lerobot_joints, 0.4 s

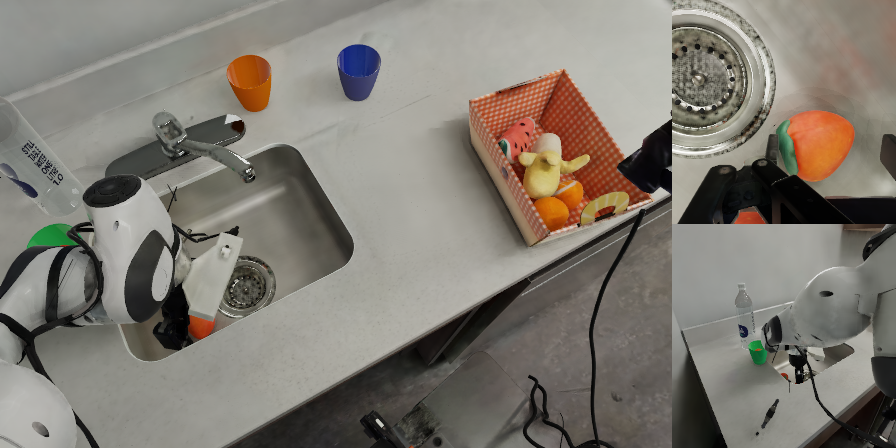R joints 56 72 -56 -106 73 114 -78, 533 30 -108, -23 6 -97, -61 77 19, 76. Camera 197 -2 769, 34 -28 -90, -63 -78 0
{"j1.pos": 55.6, "j2.pos": 72.4, "j3.pos": -56.5, "j4.pos": -106.5, "j5.pos": 73.0, "j6.pos": 113.8, "j7.pos": -78.2, "grip.pos": 86}

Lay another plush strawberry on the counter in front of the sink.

{"j1.pos": 54.6, "j2.pos": 74.8, "j3.pos": -56.6, "j4.pos": -104.3, "j5.pos": 74.2, "j6.pos": 113.3, "j7.pos": -78.8, "grip.pos": 86}
